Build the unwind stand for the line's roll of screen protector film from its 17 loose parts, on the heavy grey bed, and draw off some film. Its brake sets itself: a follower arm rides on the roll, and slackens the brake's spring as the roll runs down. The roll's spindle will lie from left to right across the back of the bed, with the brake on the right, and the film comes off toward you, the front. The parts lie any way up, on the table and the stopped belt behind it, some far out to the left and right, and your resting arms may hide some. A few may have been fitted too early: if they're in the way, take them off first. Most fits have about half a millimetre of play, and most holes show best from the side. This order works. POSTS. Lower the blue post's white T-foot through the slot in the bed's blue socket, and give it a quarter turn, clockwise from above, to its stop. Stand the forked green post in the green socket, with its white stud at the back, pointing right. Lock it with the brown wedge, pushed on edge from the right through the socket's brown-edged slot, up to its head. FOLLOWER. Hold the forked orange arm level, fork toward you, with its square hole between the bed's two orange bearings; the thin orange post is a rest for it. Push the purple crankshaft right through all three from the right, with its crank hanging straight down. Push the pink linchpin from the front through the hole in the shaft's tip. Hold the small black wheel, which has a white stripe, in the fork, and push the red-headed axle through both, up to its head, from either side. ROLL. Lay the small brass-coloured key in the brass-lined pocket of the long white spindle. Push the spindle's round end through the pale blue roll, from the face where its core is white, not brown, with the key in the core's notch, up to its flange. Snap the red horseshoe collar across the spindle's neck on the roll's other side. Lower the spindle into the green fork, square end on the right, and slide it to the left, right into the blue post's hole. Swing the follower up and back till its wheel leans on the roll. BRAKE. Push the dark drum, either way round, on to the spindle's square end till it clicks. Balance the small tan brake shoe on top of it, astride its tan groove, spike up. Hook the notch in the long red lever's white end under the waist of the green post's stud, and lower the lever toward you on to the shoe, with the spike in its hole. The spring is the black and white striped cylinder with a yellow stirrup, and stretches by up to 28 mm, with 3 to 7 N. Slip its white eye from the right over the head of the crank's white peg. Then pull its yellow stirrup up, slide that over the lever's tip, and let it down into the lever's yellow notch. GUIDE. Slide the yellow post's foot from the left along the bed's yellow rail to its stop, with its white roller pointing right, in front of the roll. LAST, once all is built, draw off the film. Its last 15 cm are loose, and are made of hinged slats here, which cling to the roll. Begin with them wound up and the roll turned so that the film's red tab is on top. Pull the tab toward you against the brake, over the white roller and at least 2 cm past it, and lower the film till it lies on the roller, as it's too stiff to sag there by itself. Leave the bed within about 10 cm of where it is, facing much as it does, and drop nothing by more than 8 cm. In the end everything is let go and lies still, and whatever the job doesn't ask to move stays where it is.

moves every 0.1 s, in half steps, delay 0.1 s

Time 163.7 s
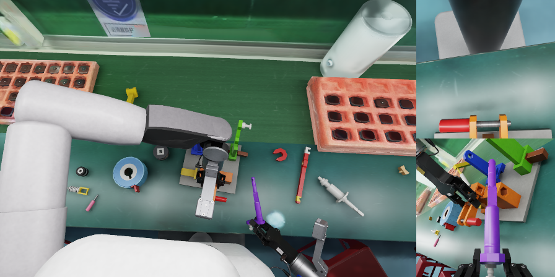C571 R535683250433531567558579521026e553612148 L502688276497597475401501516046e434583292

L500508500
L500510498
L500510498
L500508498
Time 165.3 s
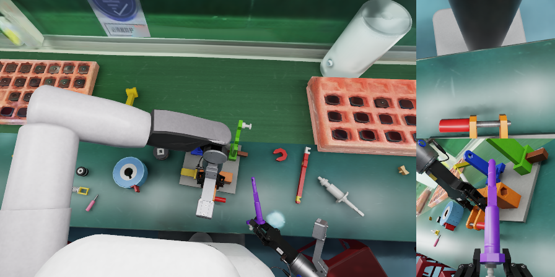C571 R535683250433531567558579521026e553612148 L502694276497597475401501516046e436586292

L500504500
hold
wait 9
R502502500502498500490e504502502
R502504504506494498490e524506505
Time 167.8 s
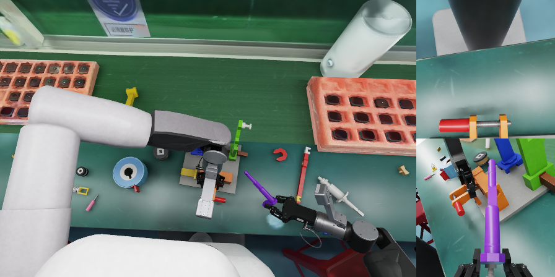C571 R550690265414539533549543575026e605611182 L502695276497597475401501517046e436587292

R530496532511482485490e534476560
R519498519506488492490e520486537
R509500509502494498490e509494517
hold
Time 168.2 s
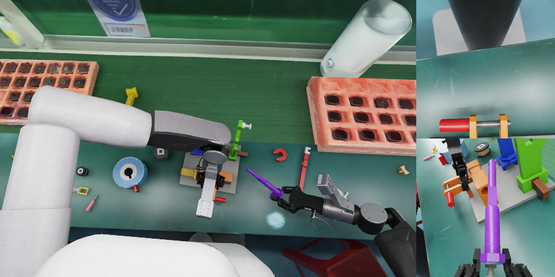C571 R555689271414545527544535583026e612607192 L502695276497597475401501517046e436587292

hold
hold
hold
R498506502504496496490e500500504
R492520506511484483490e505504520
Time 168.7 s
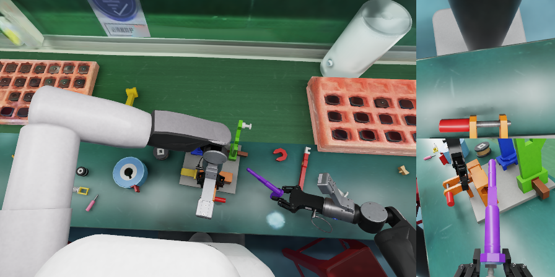C571 R556690271414545526543534584026e612607194 L502695276497597475401501517046e436587292

R493536516518470469490e510508537
R500540528526460460490e513506553
R510536539530458458490e513502555
R519526541526464464490e511496549
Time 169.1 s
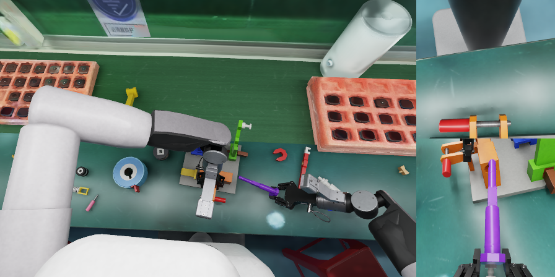C571 R556698273423562515529514595026e614608200 L502695276497597475401501517046e436587292

R516512533519478477490e508496532
R509502517509492489490e503496514
R500500506
hold
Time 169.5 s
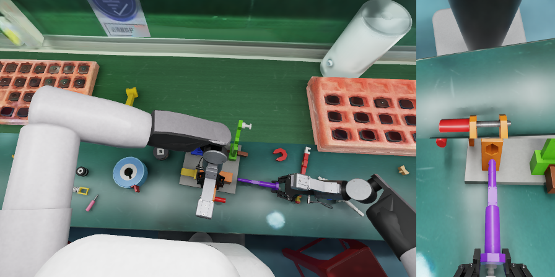C571 R559701278430571512517500599026e615607205 L502695276497597475401501517046e436587292

hold
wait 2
R498500500
R494498500500498502490
R492498500
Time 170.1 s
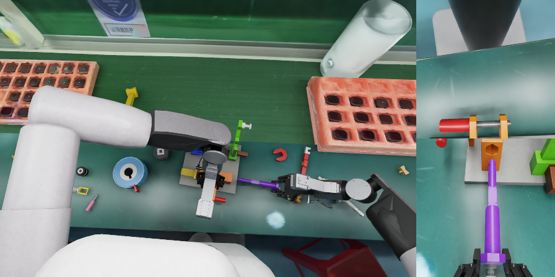C571 R558701278430571512516500599026e615608206 L502695276497597475401501517046e436587292

R494498502
R494500502
R492500502
R490500503
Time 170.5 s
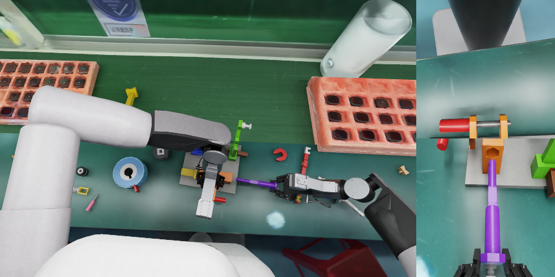C571 R557700279430570511516500599026e615608206 L502695276497597475401501517046e436587292

R492498502
R492498502
R492500502
R490500501
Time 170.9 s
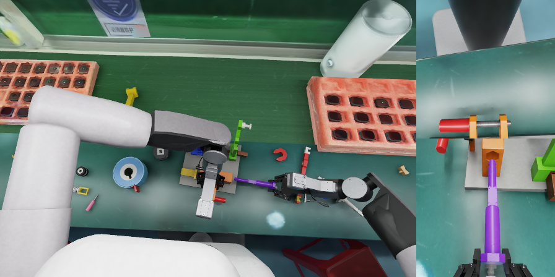C571 R556700279430570511516500599026e615609206 L502695276497597475401501517046e436587292

R492498500
R492498500
R492500502
R494500502
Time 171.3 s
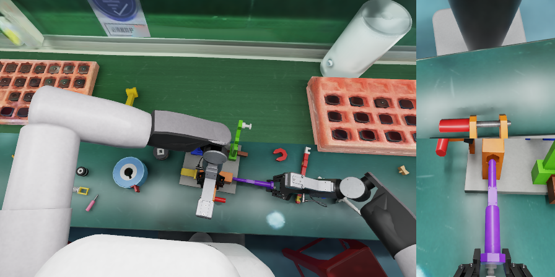C571 R554700279430570511516500599026e615610206 L502695276497597475401501517046e436587292

R494500502
R492500500
R490500501
R494498502
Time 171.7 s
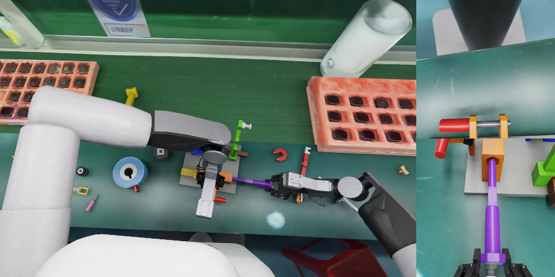C571 R553700279430570511516500599026e614610206 L502695276497597475401501517046e436587292

R494498502
R492500502
R490500501
R490498503
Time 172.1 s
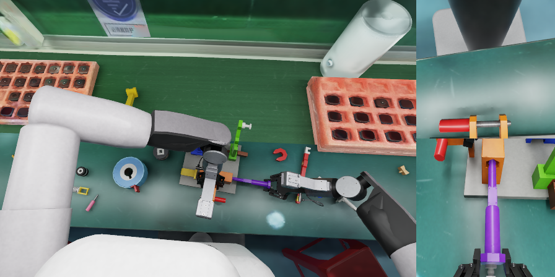C571 R551700280430570511516500599026e614611206 L502695276497597475401501517046e436587292

R492498502
R492500502
R492500500
R492500500
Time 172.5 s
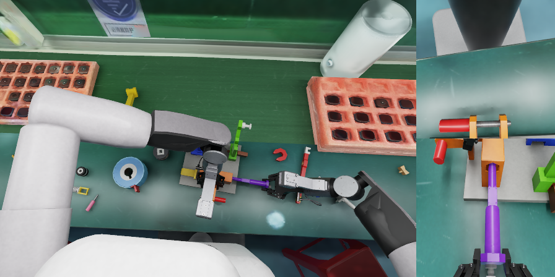C571 R550700280430570511516500599026e614612206 L502695276497597475401501517046e436587292

R492500502
R492500502
R490498503
R490498501
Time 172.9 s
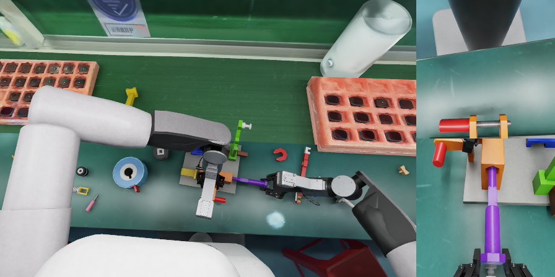C571 R549700280430570511516500599026e614613206 L502695276497597475401501517046e436587292

R490498503
R492500502
R492500502
R492500500
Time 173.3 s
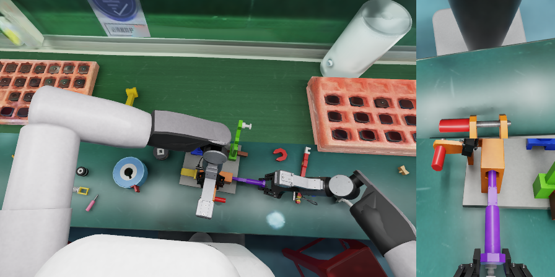C571 R547700280430570511516500599026e613614206 L502695276497597475401501517046e436587292

R492498500
R492498502
R490500503
R492500502
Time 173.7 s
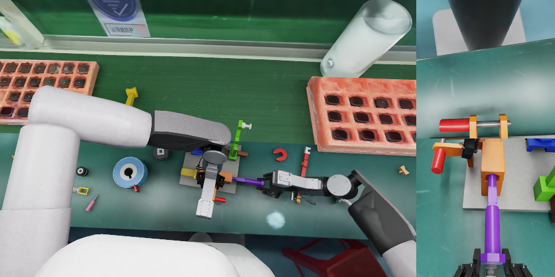C571 R545700281430570511516500599026e613614206 L502695276497597475401501517046e436587292

R492500500
R492500502
R490498501
R490498503
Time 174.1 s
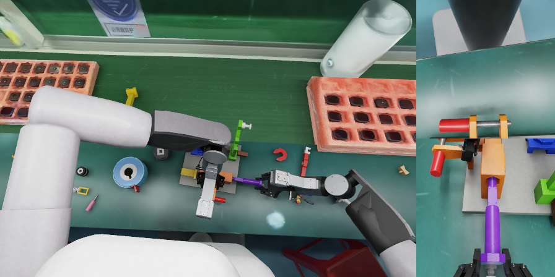C571 R544700281430570511516500599026e613615206 L502695276497597475401501517046e436587292

R492500500
R492500502
R492500502
R490498503
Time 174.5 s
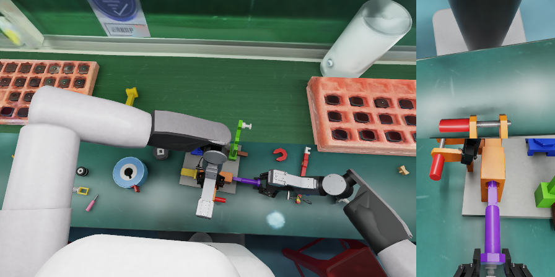C571 R543701281430570511516500599026e612616206 L502695276497597475401501517046e436587292

R490498501
R492498500
R492500502
R492500502
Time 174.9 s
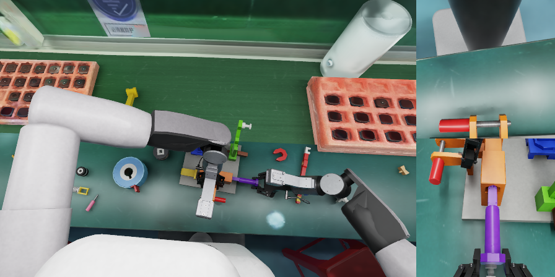C571 R541700281430570511516500599026e612617206 L502695276497597475401501517046e436587292

R492498502
R492498500
R490500501
R494500500
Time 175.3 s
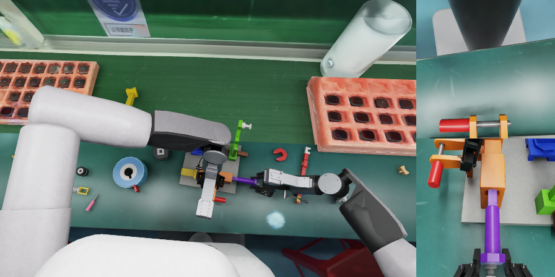C571 R539700281430570511516500599026e612618206 L502695276497597475401501517046e436587292

R494500502
R492500502
R490498503
R492498502
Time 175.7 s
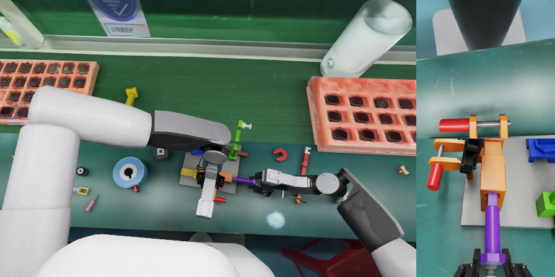C571 R538700282430570511516500599026e611619207 L502695276497597475401501517046e436587292

R492498502
R492500500
R490500501
R490500503
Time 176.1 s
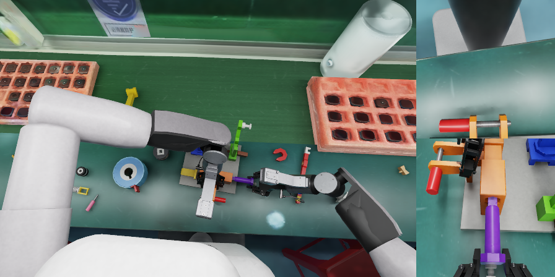C571 R537700282430570511516500599026e611620207 L502695276497597475401501517046e436587292

R490498503
R492498502
R492500500
R490500501
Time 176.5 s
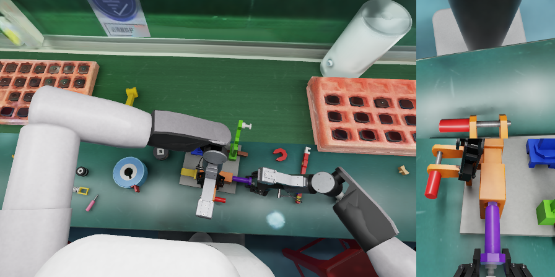C571 R535700282430570511516500599026e610621207 L502695276497597475401501517046e436587292

R492498500
R494498502
R492500502
R490500503
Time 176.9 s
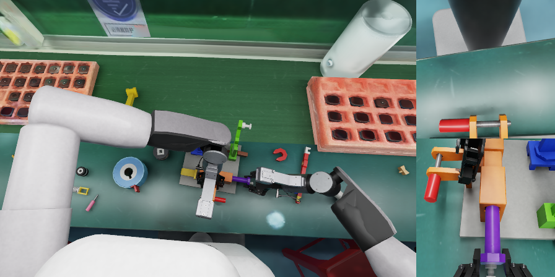C571 R534700283430570511516500599026e610622207 L502695276497597475401501517046e436587292

R490498501
R492498500
R492500502
R490500503
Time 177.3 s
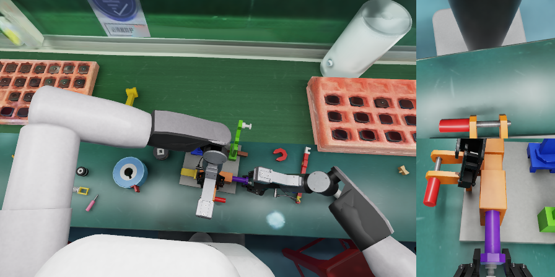C571 R532700283430570511516500599026e609623207 L502695276497597475401501517046e436587292

R490498503
R494498500
R494500500
R492500500
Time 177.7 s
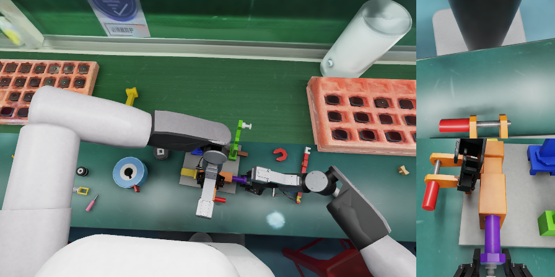C571 R531700283430570511516500599026e609624208 L502695276497597475401501517046e436587292

R492498502
R494498502
R494500500
R496500500
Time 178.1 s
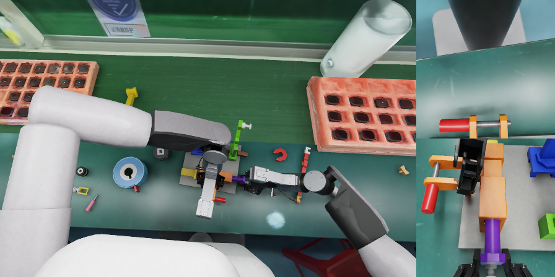C571 R530700283430570511516500599026e609624208 L502695276497597475401501517046e436587292

hold
hold
hold
L500502500498500500524
L500502500498500500524
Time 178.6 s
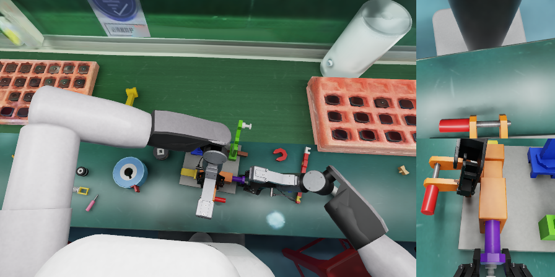C571 R529700283430570511516500599026e608625208 L502695276497597475401501517048e436587292

L500500500500498500519
hold
hold
hold
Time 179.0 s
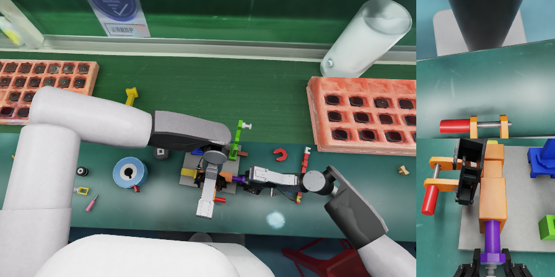C571 R529700283430570511516500599026e608625208 L502695276497597474401501516068e436586292

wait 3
L501458510
L503414518
L505390522
L505390516
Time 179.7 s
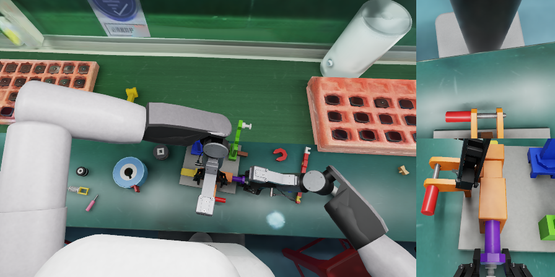C571 R529700283430570511516500599026e608625208 L502685278497596473401501515068e434581292

L502434508e497444490
L502478506e506470494
L496502500
hold
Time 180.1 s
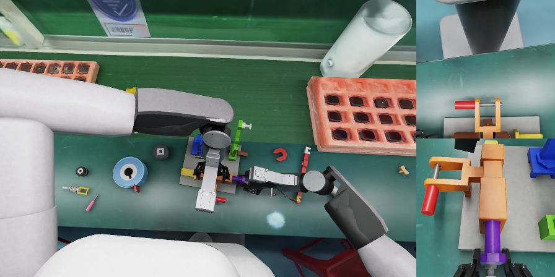C571 R529700283430570511516500599026e608625208 L502673280498597474401502515068e433572290

hold
R496500500
R494500500
R492500502
R492500502
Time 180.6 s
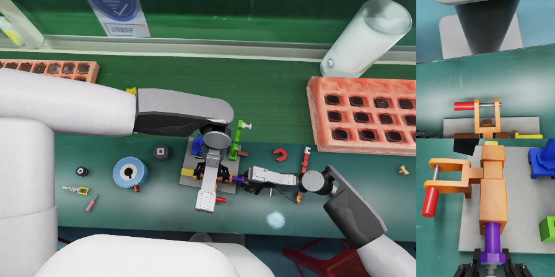C571 R529700283430570511516500599026e608625208 L502674279497597474401501516068e433572290

R492500502
R492500500
R492500502
R492500502
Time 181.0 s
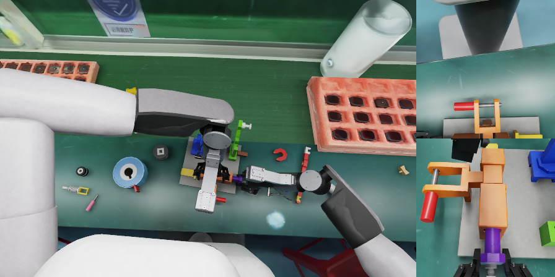C571 R527700284430570511516500599026e608626208 L502674279497597474401501516068e433572290

R492500502
R492500500
R494500500
R494500500
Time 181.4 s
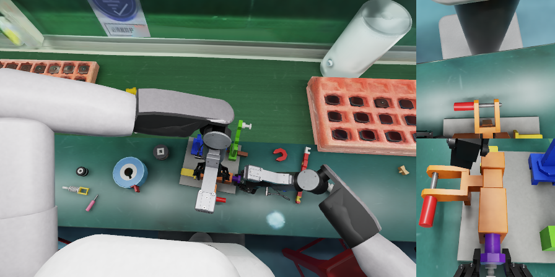C571 R526700284430570511516500599026e607627209 L502674279497597474401501516068e433572290

hold
hold
hold
hold
R500500500500500500514
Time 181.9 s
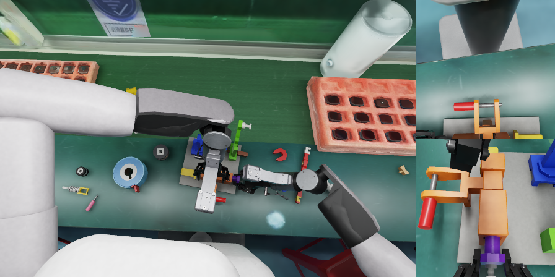C571 R525700284430570511516500599026e607628209 L502674279497597474401501516068e433572290

R500500500500500500508
R500500500500500500505
hold
hold
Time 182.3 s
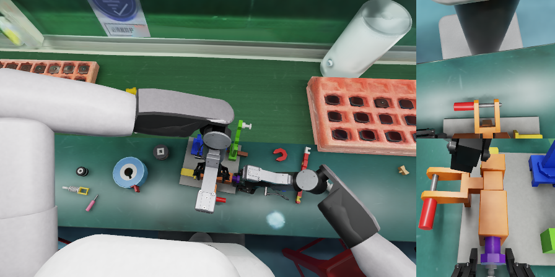C571 R525700284429570511516500599033e607628209 L502674279497597474401501516068e433572290

hold
R504500500
R508500500
R510502499
R512502497
R512502497
R512502497
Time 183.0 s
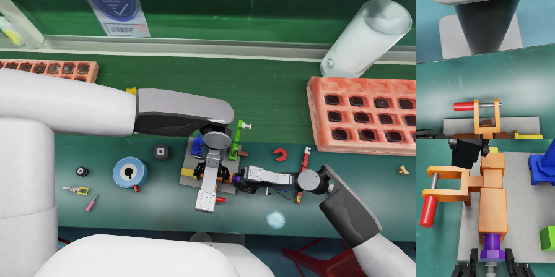C571 R526700284429570511516500599033e607627209 L502674279497597474401501516068e433572290

R512502497
R512502497
R512502497
R510502497
